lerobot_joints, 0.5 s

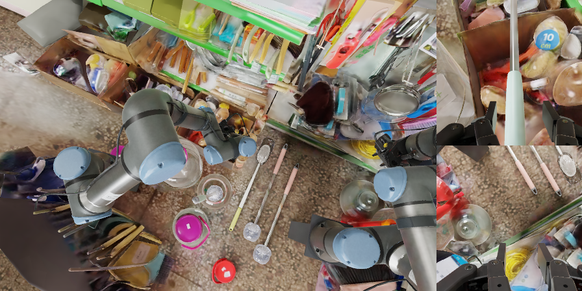R joints -71 -60 -129 -82 90 -119, 304 -511 643, 0 1 -100, 67 74 0, 35. L joints -142 -137 -107 -42 121 -120, 325 79 287, 26 51 -82, 89 -46 0, 50. Camera -11 -34 1509, 23 7 -97, 28 -96 0
{"right_j1.pos": -70.6, "right_j2.pos": -60.2, "right_j3.pos": -128.6, "right_j4.pos": -81.5, "right_j5.pos": 90.4, "right_j6.pos": -119.3, "right_grip.pos": 40, "left_j1.pos": -141.7, "left_j2.pos": -137.2, "left_j3.pos": -107.1, "left_j4.pos": -42.0, "left_j5.pos": 121.5, "left_j6.pos": -119.6, "left_grip.pos": 57}

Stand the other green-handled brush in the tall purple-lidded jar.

{"right_j1.pos": -70.6, "right_j2.pos": -60.2, "right_j3.pos": -128.6, "right_j4.pos": -81.5, "right_j5.pos": 90.4, "right_j6.pos": -119.3, "right_grip.pos": 40, "left_j1.pos": -140.0, "left_j2.pos": -139.5, "left_j3.pos": -108.6, "left_j4.pos": -37.1, "left_j5.pos": 122.0, "left_j6.pos": -117.6, "left_grip.pos": 57}
